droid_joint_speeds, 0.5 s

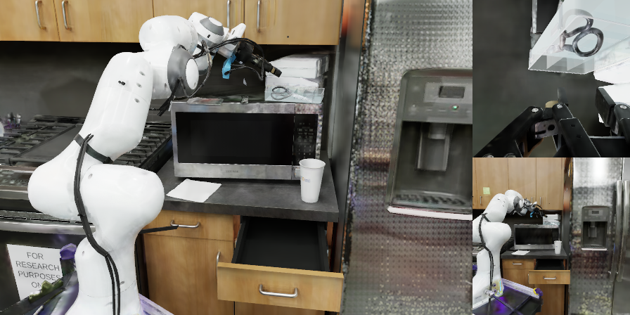R joints 24 42 -5 -50 -56 107 83, 834 104 412, 53 -69 -50, 79 61 0, 36. Camera -383 -598 608, 76 55 -35, 59 -81 0

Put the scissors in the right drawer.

[-0.02, 0.13, 0.00, 0.09, 0.00, 0.03, 0.03, 0.60]
